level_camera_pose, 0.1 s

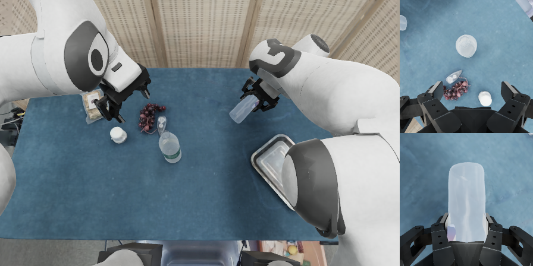R 189 787 439, -40 92 -4, -71 -28 65, 49. L -175 560 299, 13 99 -10, -63 1 -77, 85. Camera 873, 0 93 37, 100 0 0
R547697360460592496429472565049 L456640325513599490437501423085

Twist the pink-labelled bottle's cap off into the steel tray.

R545693357462592500422467553009
